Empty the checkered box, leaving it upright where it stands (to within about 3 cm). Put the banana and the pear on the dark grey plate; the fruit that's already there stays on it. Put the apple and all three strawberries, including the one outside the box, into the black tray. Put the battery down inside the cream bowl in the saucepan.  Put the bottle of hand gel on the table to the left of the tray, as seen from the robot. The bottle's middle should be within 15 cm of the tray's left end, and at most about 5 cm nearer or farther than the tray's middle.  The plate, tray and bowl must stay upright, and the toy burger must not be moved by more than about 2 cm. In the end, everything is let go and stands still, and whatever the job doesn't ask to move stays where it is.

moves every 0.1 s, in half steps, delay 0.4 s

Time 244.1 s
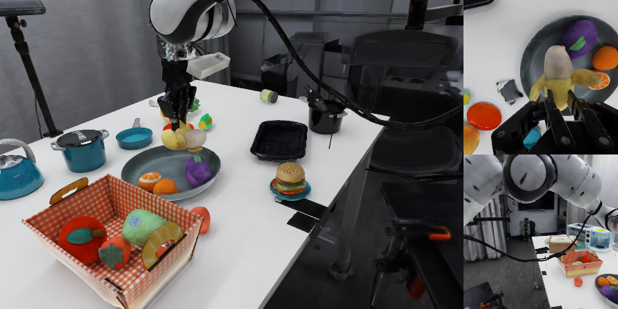C529 R464584439491600499457496410026e564481375

R498524517507494495490
R499522515507494495490
R497520514509494496490
R495520513509494496490
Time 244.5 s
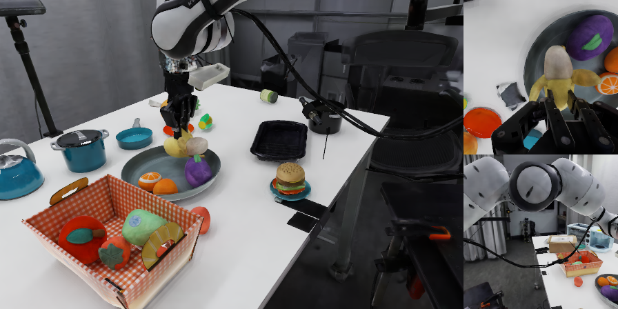C529 R464592441493600499458496410026e562487377

R495520513509494496490
R493520512509494496490
R493520512509494496490
R493514512508494498490
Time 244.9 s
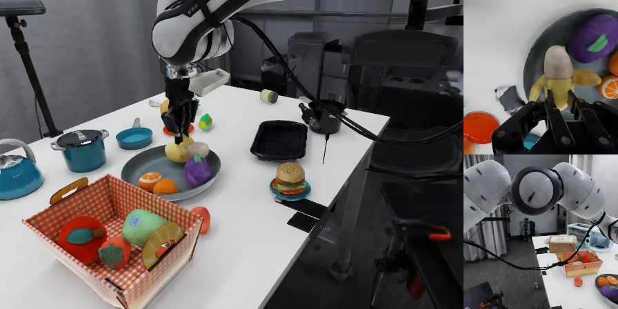C529 R464595441493600498457496410026e561489378

R492508514508494498490
R494502515508494498490
R494500515508494498490
R494500515508494498490
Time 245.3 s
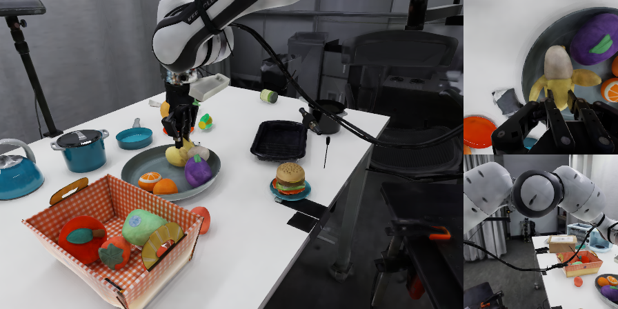C529 R464598441494600498458496410026e561491378

R495500513508494498490
R496502511508494498490
R497502510506496497490
R499502506
